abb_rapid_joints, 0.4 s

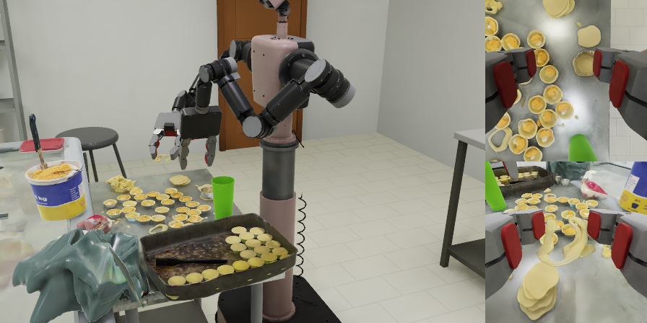R joints -82 36 -150 97 -25 18 -125, 463 -142 142, 40 82 -41, 89 -45 -3, 58. L joints -129 -111 134 -97 -33 115 20, 370 44 161, 1 -42 -91, -100 1 -2, 87. Torso joints 206. Base. Camera 814 1849 845, -31 -89 -34, -94 33 0
T_ROB_R: MoveAbsJ [-82.4,36.3,-149.9,96.9,-25.0,17.9,-125.1], vmax, fine, tool0;
T_ROB_R: g_MoveTo 58.0;
T_ROB_L: MoveAbsJ [-129.3,-111.2,133.9,-97.1,-32.7,114.7,19.9], vmax, fine, tool0;
T_ROB_L: g_MoveTo 87.2;
Set_torso [205.6];
Set_base [0.0,0.0,0.0];

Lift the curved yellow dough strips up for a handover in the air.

T_ROB_R: MoveAbsJ [-77.2,39.9,-152.6,89.4,-31.7,24.7,-119.7], vmax, fine, tool0;
T_ROB_R: g_MoveTo 57.5;
T_ROB_L: g_MoveTo 85.5;
Set_base [-0.1,0.0,0.0];
